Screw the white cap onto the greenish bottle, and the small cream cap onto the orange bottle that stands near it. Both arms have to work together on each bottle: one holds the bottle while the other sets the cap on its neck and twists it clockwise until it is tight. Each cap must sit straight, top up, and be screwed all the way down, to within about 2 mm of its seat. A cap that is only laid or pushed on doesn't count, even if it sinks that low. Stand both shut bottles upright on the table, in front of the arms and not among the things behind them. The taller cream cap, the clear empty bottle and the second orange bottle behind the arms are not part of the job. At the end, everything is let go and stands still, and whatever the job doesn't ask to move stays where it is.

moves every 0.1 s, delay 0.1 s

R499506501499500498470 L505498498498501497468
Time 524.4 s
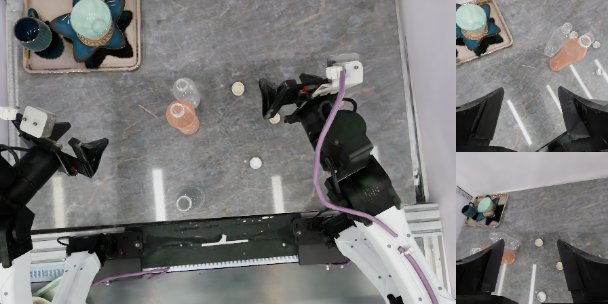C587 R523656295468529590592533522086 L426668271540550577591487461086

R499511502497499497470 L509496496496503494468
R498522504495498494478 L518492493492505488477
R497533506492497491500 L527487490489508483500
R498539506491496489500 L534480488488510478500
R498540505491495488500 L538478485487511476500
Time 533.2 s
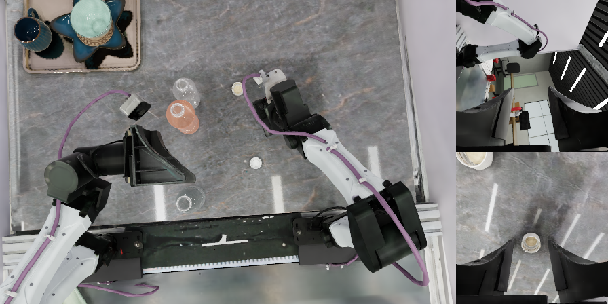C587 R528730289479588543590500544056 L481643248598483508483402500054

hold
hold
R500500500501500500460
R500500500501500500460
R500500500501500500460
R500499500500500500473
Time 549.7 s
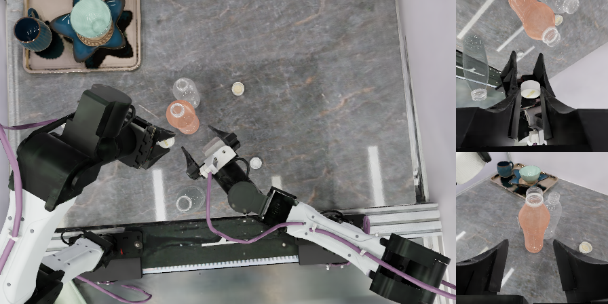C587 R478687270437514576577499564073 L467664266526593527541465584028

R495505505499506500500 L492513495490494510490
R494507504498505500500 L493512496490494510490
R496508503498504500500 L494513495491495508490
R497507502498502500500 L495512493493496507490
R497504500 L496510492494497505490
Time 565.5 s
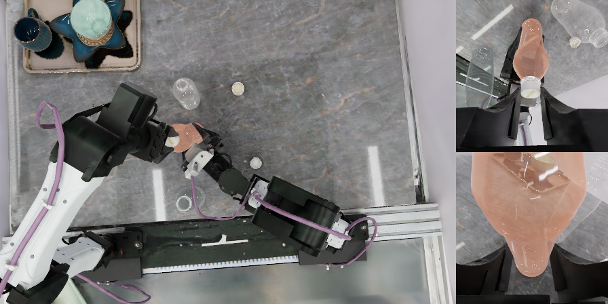C587 R469715275427505568565475572054 L466680267515597519538477590029

L500504501
L500504501
L500504501
L500504501
L500504501
L500504501
L500504501
L501504501
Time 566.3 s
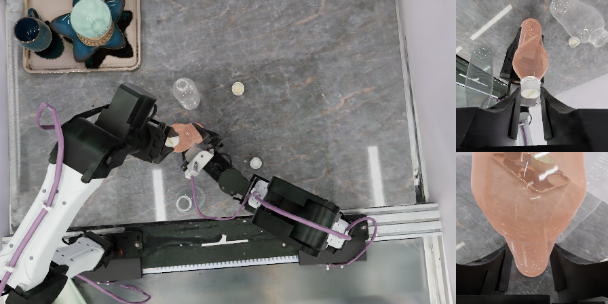C587 R469715275427505568565475572054 L466680267515597519538476590029

L501504500
L500504500500508502490
L500504501502516504490
L500504501503523506490
L501505501503527507490
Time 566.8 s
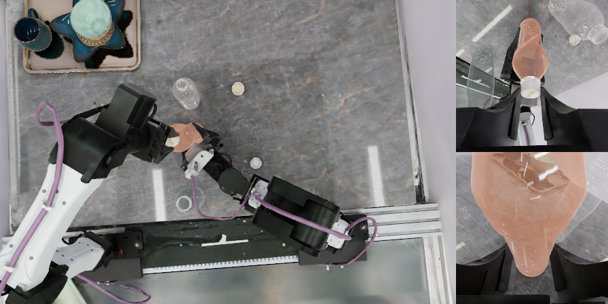C587 R469715276427505568565475572054 L466680267516597520546475585029

L500505501503529508490
L500505501503531508490
L500505501503531508490
L500506501503531509490
L500506501503531509490
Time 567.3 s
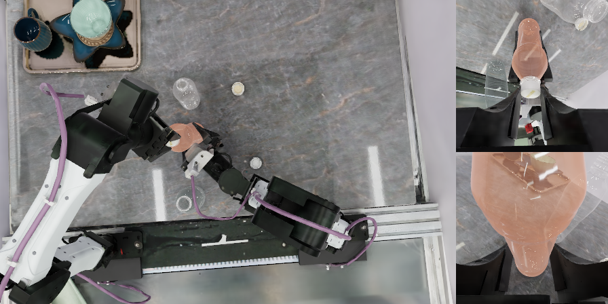C587 R469715276427505568565475571054 L466680267517596521572473564029

L500506501503532510490
L500507501503532510490
L500507501503532510490
L499507501504532510490
L500507501504532510490
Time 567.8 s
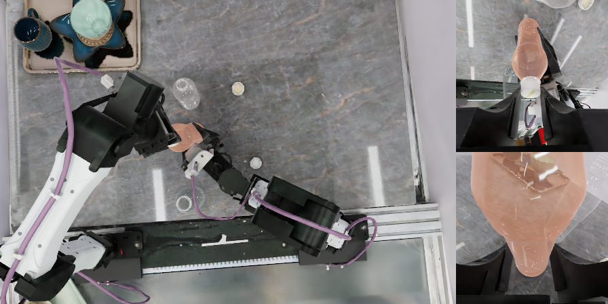C587 R469715276427505568565475571054 L466680267518596520590476535029

L500507501504532510490
L500507501504533511490
L500507501504533511490
L500507501504534511490
L500507501504534511490
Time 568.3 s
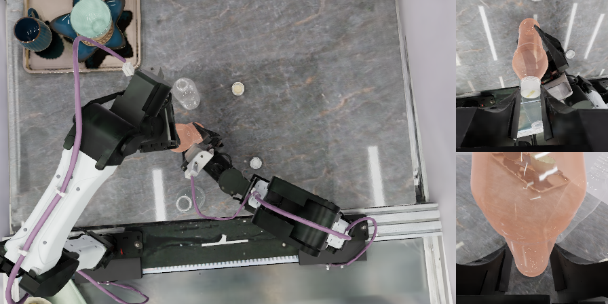C587 R469715276427505568565474571054 L466680267518596520598481503029

L500507501504534511490
L501507501504535511490
L500500500500500500490
L500500500500500500490
L500500500499497499490
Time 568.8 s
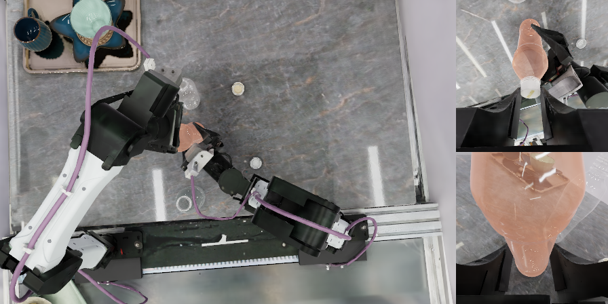C587 R469715276427505568565474571054 L466680267518596520597486483028

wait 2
L501501499501507502490
L501501499502514504490
L501502500503521506490
L500502500504527508490
L500500500500500500490
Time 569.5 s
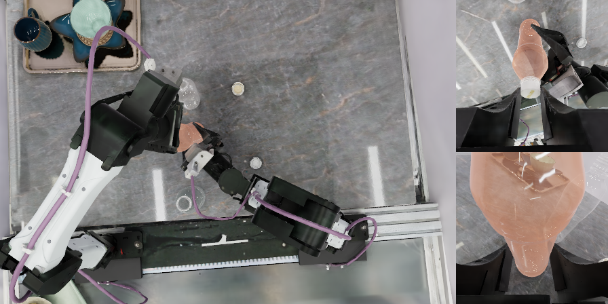C587 R469715276427505569565475571054 L466680267518596520596487477028

L500500500500500500490
hold
hold
L500500500500499500518
L500500500500499500518
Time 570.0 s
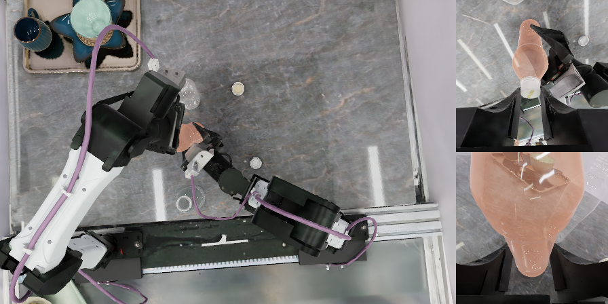C587 R469715276427505568565475571054 L466680267518596520596487475028

L500500500500499500517
R502502501
R506506503499503498490 L500498501
R506507503499503497490 L500498501
R507507503499503497490 L500498501
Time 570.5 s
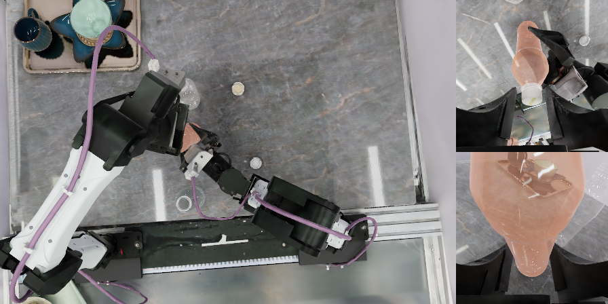C587 R467714275425502566564477574054 L466681267518596520596487476045

R507507503499503497490 L500497500
R507507503499503497490 L500496500500499500500
R507507504500503497490 L499489498500499501500
R507507504500504497490 L497482497500499502500
R507507504500504496490 L496473495504499498500
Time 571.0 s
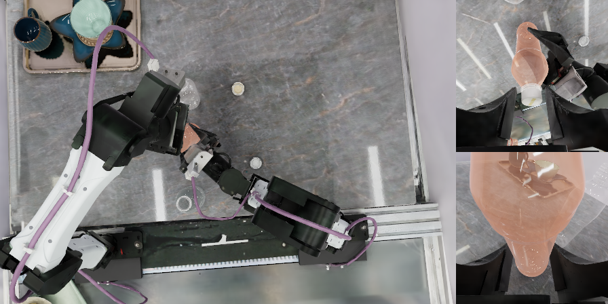C587 R467713275424502565563477574054 L466680267518596520596487476045

R508507504500504496490 L496470493508499494500
R509508506497504498490 L497473488505499487500
R510508507495504500490 L500471486503500480500
R511509510490504503490 L506471487500500474500
R513509512487503505490 L511475490497501471500
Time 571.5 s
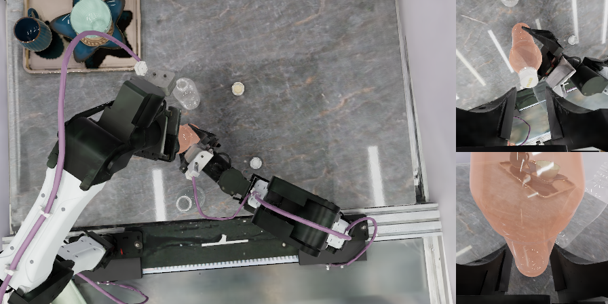C587 R466713274424502565563481575054 L465671264530592525594475477045

R515510514485504506490 L516479489495502470500
R515512513484504506490 L519479488494503469500
R513515508487503503490 L519476487495503469500
R511519504490503499490 L518474488496504471500
R511519503493503497490 L517475490498504474500
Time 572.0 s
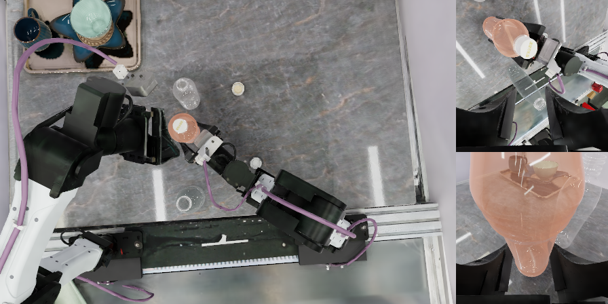C587 R467712278424501565565499576054 L468668261557580519582446482045

R511519503495503495490 L514479492499504480500
R512519504496504494490 L513481493499503482500
R512519505496504493490 L511481493499503483500
R513519505496504493490 L510480492499502482500
R513519505497504493490 L509479492499502481500
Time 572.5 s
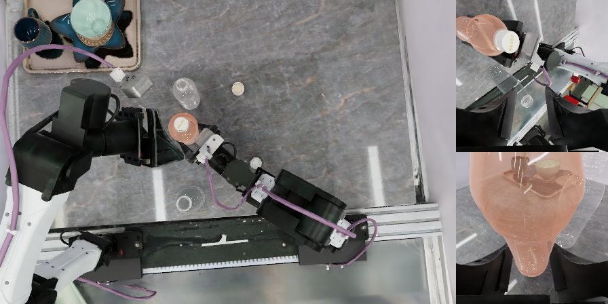C587 R467712277423501564564502577054 L471664259570569515571431484045

R513519505497505493490 L508481493500503485500
R513519505497505493490 L507483495501503489500
R513519505497505493490 L506486497502503492500
R513519505497505493490 L504489497502502494500
R513519505497505493490 L503490497502502495500
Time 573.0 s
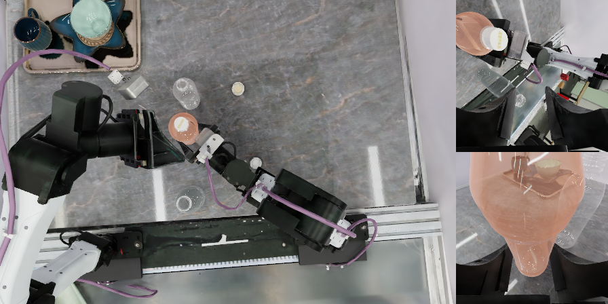C587 R467712277423501564564502577054 L472662258577563514564425485045

R513519505497505493490 L503491496502502496500
R512518505497505493490 L502490496502502496500
R511517504498504494490 L502490496502502496500
R509513502498503495490 L502490496502502496500
R508510501499502496490 L502490496502502496500
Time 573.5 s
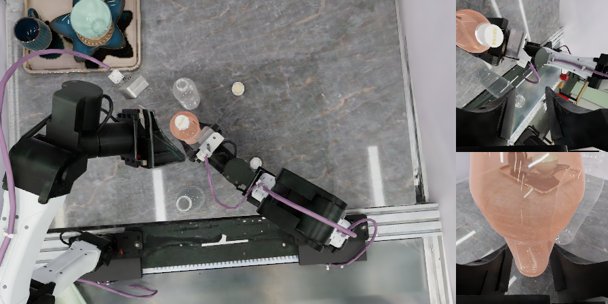C587 R468714278424504565565501576054 L472662258577563514564425485045

R507510501499502496490 L502490496502502496500
R507509501499502497490 L502491497502502496500
R506508501499502497490 L502493498502502497500
R506508501499502497490 L501496499
R506508501499502497490
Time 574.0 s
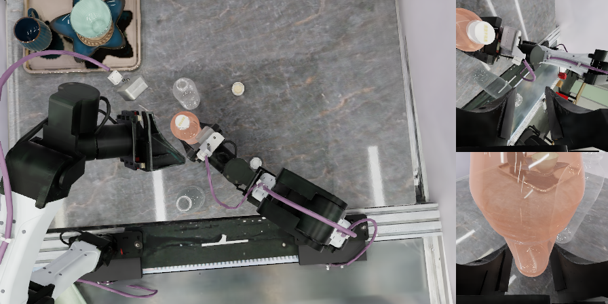C587 R469715278424505565565501576054 L473660257579560514561423483045

R506507501500502497490
R506507501500502497490
R505506501
R504506501
R504506501
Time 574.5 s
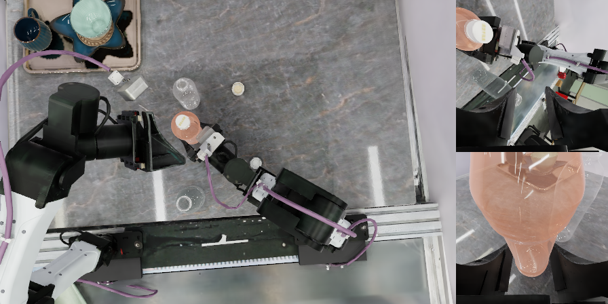C587 R469715278425506566566501575054 L473660257579559514561423483045

R504505500
R504506500
R504506500
R504506500
R504506500
R504508500
R503510500
R502509501
R502507501
R502507500
R502507500
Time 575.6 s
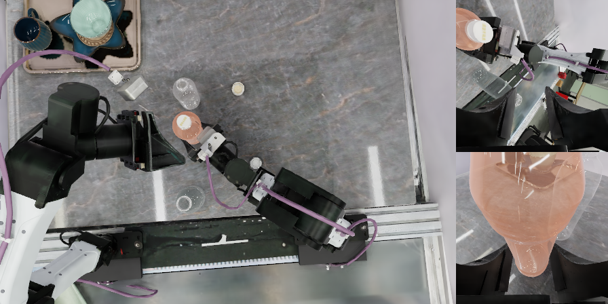C587 R470716278425506566566501575054 L473660257579559514561423482045

R502507500
R502507500
R502507500
R502507500
R502507500
R502507500
R502507500
